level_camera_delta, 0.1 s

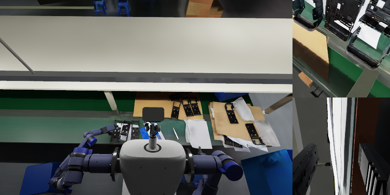R 497 1383 286, 1 11 99, 1 99 -11, 30. L -293 1254 443, 51 73 46, -79 61 -7, 80. Camera 1398, 0 85 52, 100 0 0

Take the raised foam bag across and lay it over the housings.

R500500511500500501499 L500500500500500500499
